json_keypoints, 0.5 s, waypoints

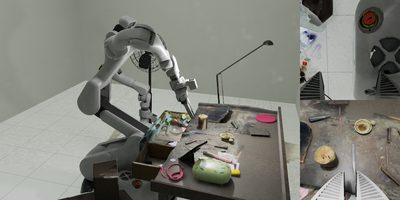R 442 -107 106, 42 5 -90, 11 -99 -1, 25. L 20 290 -297, 0 0 -100, 0 -100 0, 119. Base. Camera 694 -1720 791, -28 90 -34, 95 30 0
{"right": {"points": [390.9, -113.6, 214.1, 439.2, -85.0, 105.7, 444.0, -129.4, 105.4]}, "left": {"points": [20.8, 289.4, -176.5, 20.5, 220.2, -296.7, 20.4, 359.4, -296.3]}, "base": [0.0, 0.0, 0.000]}

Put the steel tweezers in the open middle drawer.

{"right": {"points": [431.2, -121.6, 143.3, 477.7, -92.4, 34.3, 483.9, -135.9, 34.2]}, "left": {"points": [20.9, 289.3, -176.5, 20.6, 220.3, -296.7, 20.5, 359.3, -296.2]}, "base": [-0.2, 0.0, 0.000]}
